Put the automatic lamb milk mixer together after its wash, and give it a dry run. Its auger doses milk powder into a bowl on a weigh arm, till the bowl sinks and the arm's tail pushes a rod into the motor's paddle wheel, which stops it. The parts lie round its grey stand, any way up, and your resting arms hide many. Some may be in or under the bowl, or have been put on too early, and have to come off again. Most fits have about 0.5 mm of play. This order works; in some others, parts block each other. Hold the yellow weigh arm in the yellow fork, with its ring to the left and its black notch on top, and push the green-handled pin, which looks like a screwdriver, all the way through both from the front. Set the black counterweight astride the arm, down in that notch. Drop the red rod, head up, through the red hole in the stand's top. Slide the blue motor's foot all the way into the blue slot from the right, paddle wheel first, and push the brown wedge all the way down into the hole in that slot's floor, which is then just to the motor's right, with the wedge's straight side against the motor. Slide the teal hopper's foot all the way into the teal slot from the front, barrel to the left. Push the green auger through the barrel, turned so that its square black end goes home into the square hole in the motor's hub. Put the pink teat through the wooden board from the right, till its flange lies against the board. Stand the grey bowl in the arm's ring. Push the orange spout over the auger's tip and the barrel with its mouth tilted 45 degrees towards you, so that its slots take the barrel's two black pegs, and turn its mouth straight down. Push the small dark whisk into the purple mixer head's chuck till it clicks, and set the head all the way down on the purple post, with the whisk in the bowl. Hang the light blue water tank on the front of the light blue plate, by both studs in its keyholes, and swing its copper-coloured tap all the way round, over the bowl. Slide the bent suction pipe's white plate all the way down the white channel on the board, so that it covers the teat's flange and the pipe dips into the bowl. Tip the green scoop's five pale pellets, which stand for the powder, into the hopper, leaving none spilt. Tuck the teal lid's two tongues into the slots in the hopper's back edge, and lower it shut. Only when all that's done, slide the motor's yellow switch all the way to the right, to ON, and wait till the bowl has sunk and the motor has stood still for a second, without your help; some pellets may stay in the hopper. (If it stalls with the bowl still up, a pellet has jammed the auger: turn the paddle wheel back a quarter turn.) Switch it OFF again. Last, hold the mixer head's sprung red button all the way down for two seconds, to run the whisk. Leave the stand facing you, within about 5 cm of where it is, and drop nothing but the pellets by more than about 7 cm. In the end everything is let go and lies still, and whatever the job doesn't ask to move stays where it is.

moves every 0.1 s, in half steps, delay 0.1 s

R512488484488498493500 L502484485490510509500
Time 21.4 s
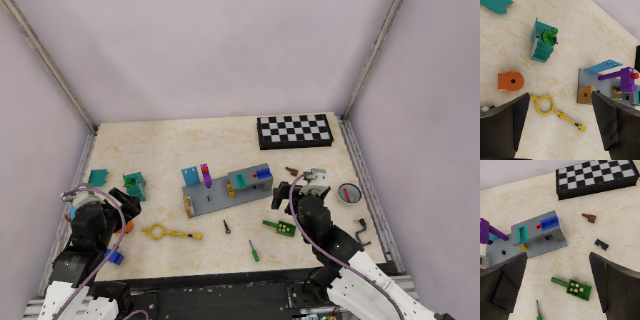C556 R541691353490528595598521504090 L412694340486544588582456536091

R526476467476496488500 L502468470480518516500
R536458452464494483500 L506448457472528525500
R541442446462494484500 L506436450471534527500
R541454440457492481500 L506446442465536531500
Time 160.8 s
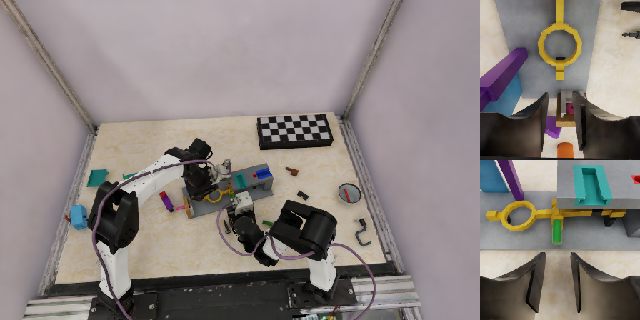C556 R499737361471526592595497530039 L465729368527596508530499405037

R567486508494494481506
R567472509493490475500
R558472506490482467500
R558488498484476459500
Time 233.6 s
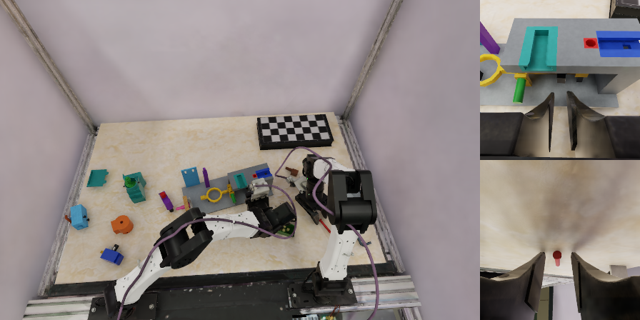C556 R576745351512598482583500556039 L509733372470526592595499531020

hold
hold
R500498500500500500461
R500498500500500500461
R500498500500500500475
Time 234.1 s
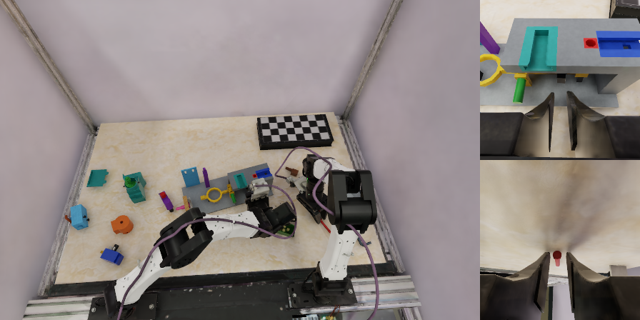C556 R576745351512598482582500557018 L509733372470526592595499531020

R500498500500500500491
R500498500500500500491
R500498500500500500491
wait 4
R500476500 L486482481495500491500
R499452498 L472464462492500481500
R498440501505498503491 L453446453488498472500
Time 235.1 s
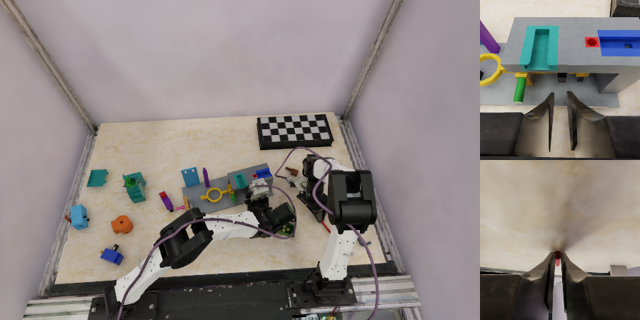C556 R576745350512597481582501557011 L508734371470527591595500532020

R496432509513496509491 L450418452489496464500
R496440516516496512491 L460412462493496460500
R489446518517494516491 L449426469491496463500
R483452520518494520491 L438448472489496468500
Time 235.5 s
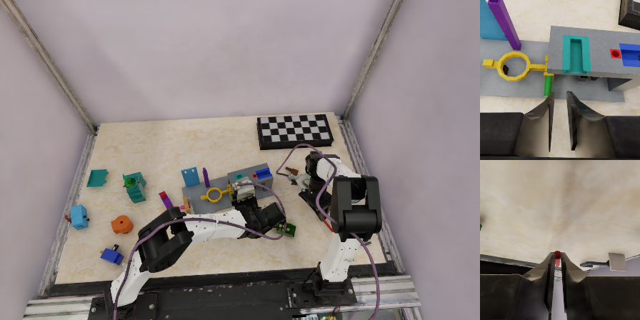C556 R577738349510598484582501558011 L500724365472534590594489533020

R477452521521492523491 L426462476486498473500
R469446528526490526491 L421462488486498473500
R463442532527490528491 L418458497486498475500
R456442534527488529491 L422456504488498474500
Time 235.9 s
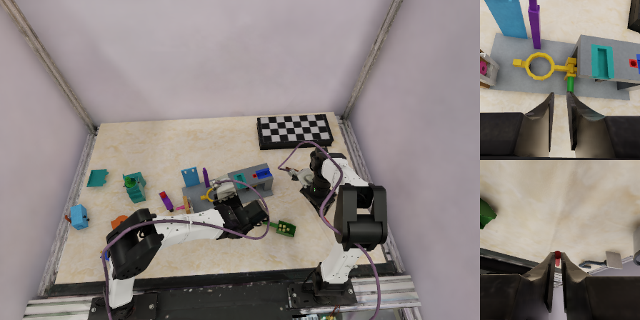C556 R574732351501600493580503560011 L487719360475543586592483536020

R465456529521492523491 L456468505492500479500
R458454533522492525491 L455474503493504483500
R451448537524490526491 L451478504494508485500
R440438545529488529491 L430478502490510488500
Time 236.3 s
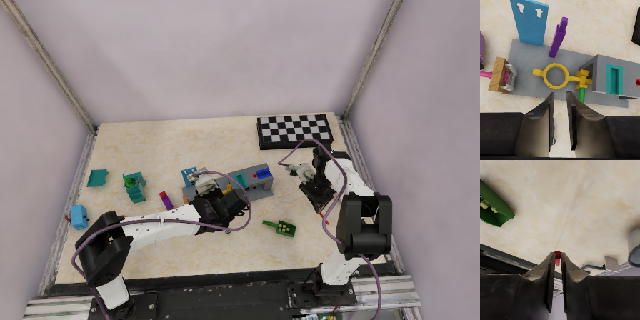C556 R570728353491600501577506563011 L476714361477549584589476539020

R449446540526490524491 L448470509494506487500
R443442542526490526491 L459458508500510485500
R433444542527488528491 L459462504500516485500
R424438547528488531491 L441466498498520486500
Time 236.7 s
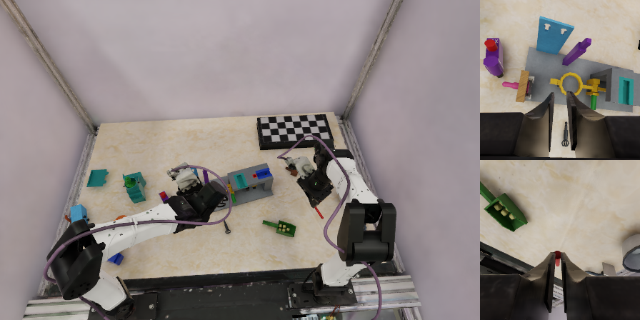C556 R565722356482598509575508566011 L465710361479553582588473540020

R438444543526490526491 L456464505500516487500
R433440549529492527491 L462452507506520486500
R428440552531492528491 L469452501510526485500
R416434560535490534491 L455452495510530485500
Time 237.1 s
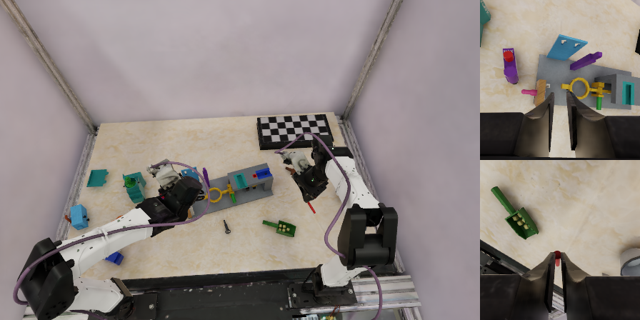C556 R558718359472595514571510570011 L454705360486554583588468536020

R429440556531492528491 L467454501511524486500
R428436559532494530491 L473444502517528487500
R424436560534494532491 L477448499519532488500
R413430565537492535491 L458450491522534489500
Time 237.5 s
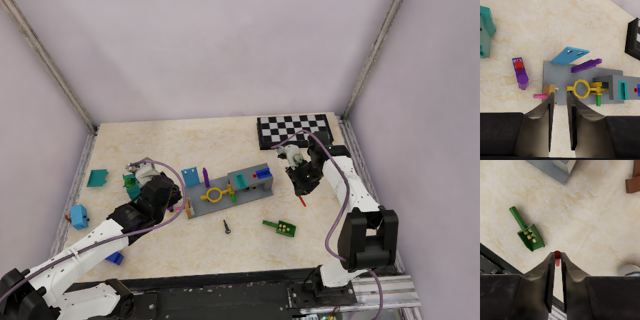C556 R550714363462590521567511574011 L445699359496551586588461528020

R427436557534492530491 L470450496522528489500
R428434559534492532491 L474448497526530490500
R424434560535492534491 L473456493526530495500
R414430563538490537491 L455462488528530496500
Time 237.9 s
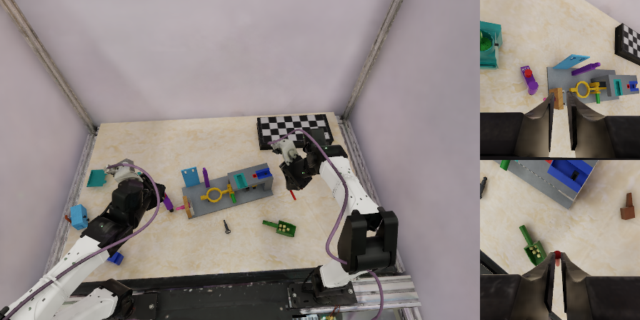C556 R542710368453584527563511577011 L435694357504545589587455518020

R426436555534492532491 L467460495526524497500
R429438550534492532491 L471460494529526500500
R432442547532492532491 L471468492528528502500
R426444547533490534491 L450474486528526504500
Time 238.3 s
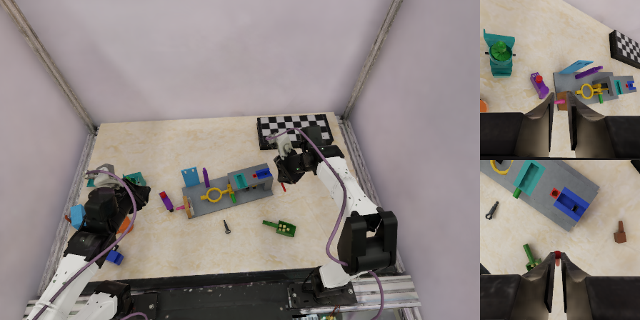C556 R535706374444576534560509579011 L425692354509537592587452511020

R437456535527490528491 L464470492526520505500
R437460535527490529491 L502466499524524503500
R435460536530488531491 L531470507518526505500
R435462534530488533491 L530476510514522504500
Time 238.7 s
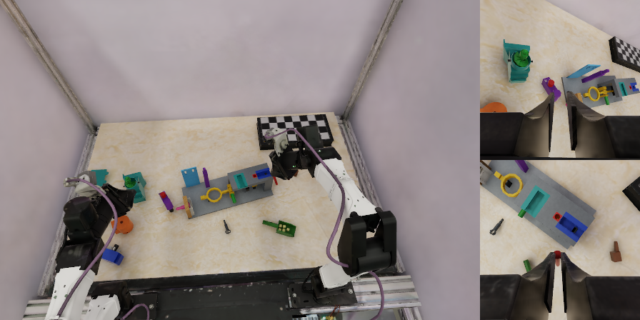C556 R529704378437567539558507581011 L416691351509530595587452507020

R435460534533488534491 L522478510513516502500
R443460531532488532491 L517478509511514503500
R448458530530488531491 L513480509511510503500
R453456526529488527491 L509486508509506502500
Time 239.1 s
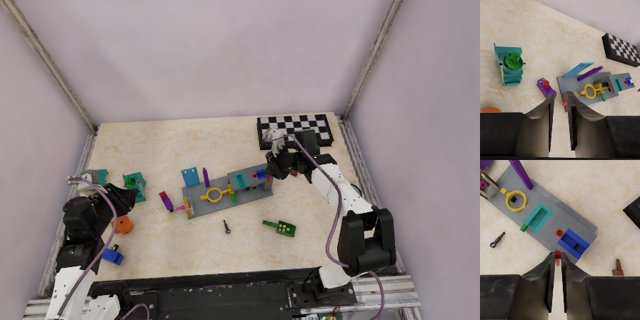C556 R523705380430557542555506583011 L418689352515528595588452500020

R457456523528490525491 L504490505506502500500
R461464518526490524491 L503496503
R465468515523490522491
R467466516523490522490
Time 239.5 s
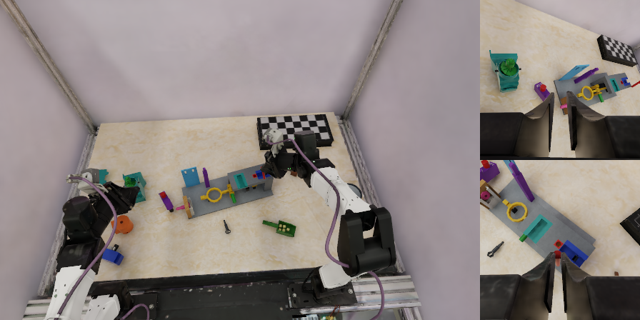C556 R520705383425549544553504585011 L419687353517524596588453496020

R469466515523490520490 L498504499
R471470515523490520490 L496504499
R475474514523490520490 L496504499
R477478513521490521490 L496504499
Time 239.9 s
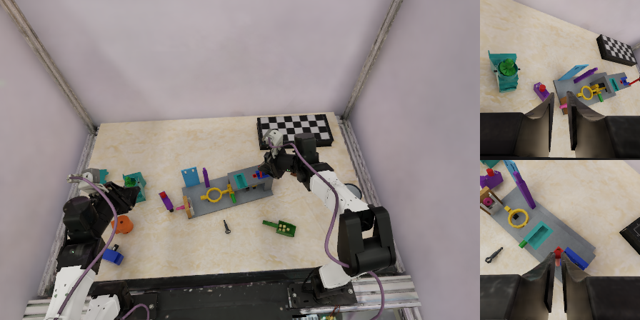C556 R518705384422543545551503586011 L419687353517524596588453496020

R479480513520490519490 L496504499
R476482511520490519490 L498502499
R481486512520490519490
R482492511517492516490
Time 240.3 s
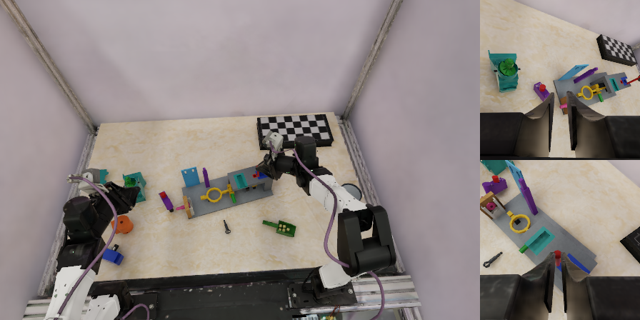C556 R516705384418536545548500588011 L419687353517524596588453496020

R487496512515494514490
R487494512514494513490
R489498512512496511490
R491494511509496510490
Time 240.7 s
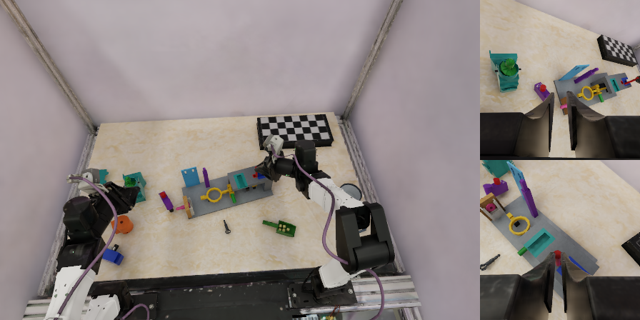C556 R516707384417532545547499588011 L419687353517524596588453496020

R490498509509496508490
R492498509509496508490
R492498507509496508490
R492498507506496507490
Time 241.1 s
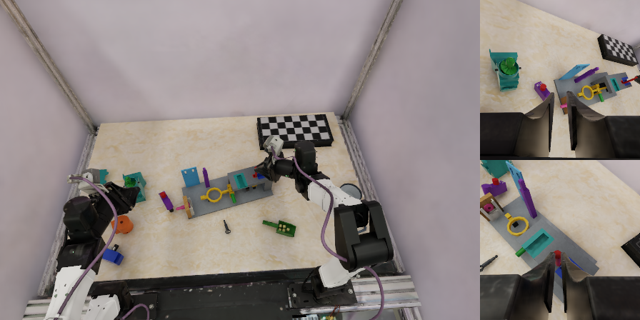C556 R515708385416530545547498588011 L419688352517525595588453497020

R493498504504496505490
R493498504504496505490
R493498504504496505490
R493498504504496505490
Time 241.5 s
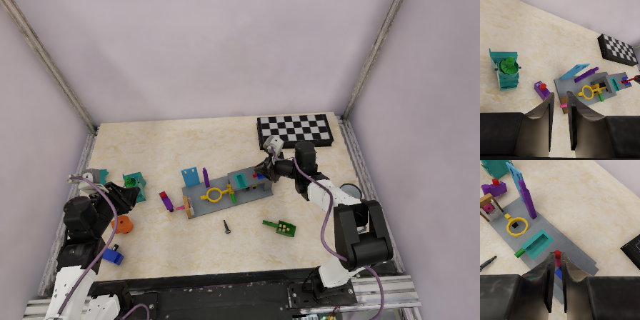C556 R515708385416529545547497588011 L419688352517525595588453497020

R495498504504498505490
R497496503
R496492501
R498492501
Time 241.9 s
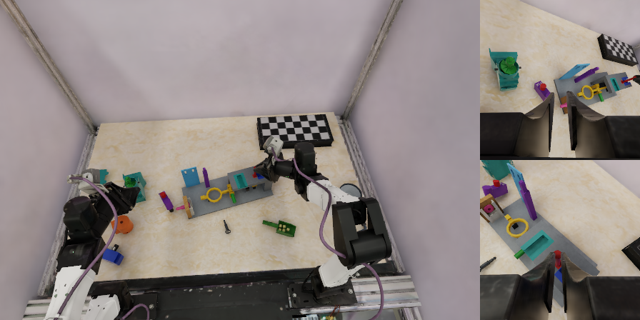C556 R515708385415527545546498589011 L419688352517525595588453497020

R499494502
hold
hold
hold
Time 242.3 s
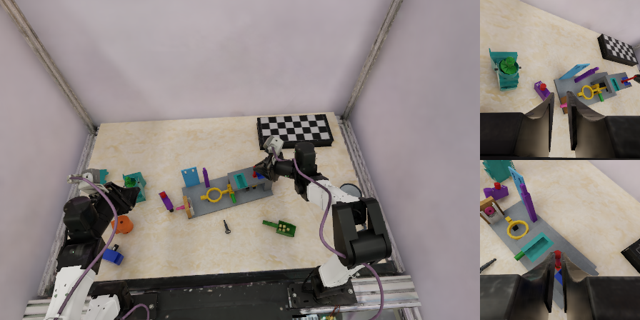C556 R514708385415526545546497589011 L419688352517525595588453497020

hold
hold
R500502500
hold
R502504501
R502504499
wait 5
R501504502
R501504502
R501506502
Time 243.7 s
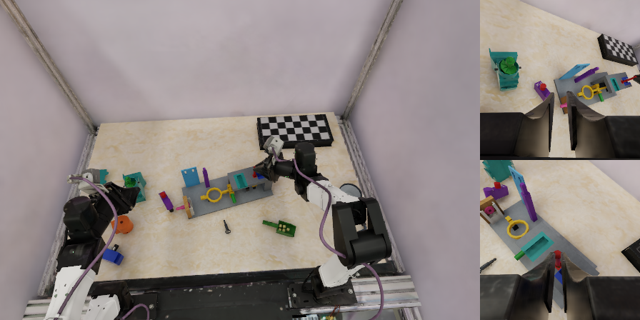C556 R514708385415526545546497589011 L419688352517525595588453497020

R500508500
R500508500
R500506500
R500508500
